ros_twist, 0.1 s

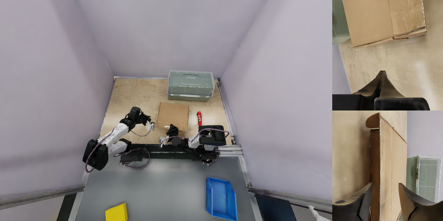R 164 -29 69, 77 55 -32, 40 -3 92, 50. L 244 141 105, 36 -70 -62, -70 24 -68, 0. Camera -160 20 978, 47 -1 -88, 0 -100 2

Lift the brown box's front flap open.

right_twist: {linear: {x: 0.017, y: 0.009, z: 0.005}, angular: {x: 0.00, y: 0.00, z: 0.00}}
right_gripper: {position: 0.009}
left_twist: {linear: {x: 0.000, y: 0.000, z: 0.000}, angular: {x: 0.00, y: 0.00, z: 0.00}}
left_gripper: {position: 0.000}
